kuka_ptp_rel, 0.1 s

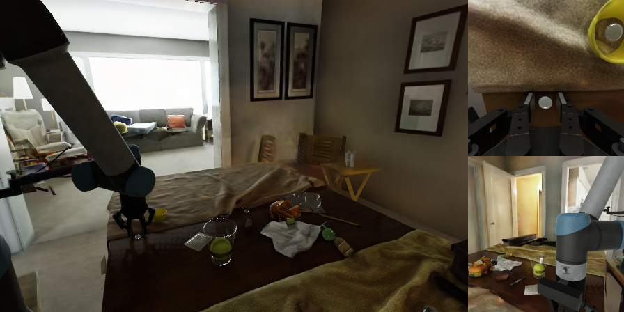R joints -157 -72 135 -153 -90 -44, 322 284 21, 0 0 -100, 92 -39 0, 30. Camera 126 -455 478, 63 73 -26, 76 -65 -1

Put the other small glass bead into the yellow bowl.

PTP_REL {A1 0.00, A2 -0.39, A3 -0.07, A4 0.41, A5 0.00, A6 0.00}
GRIP(0.0)
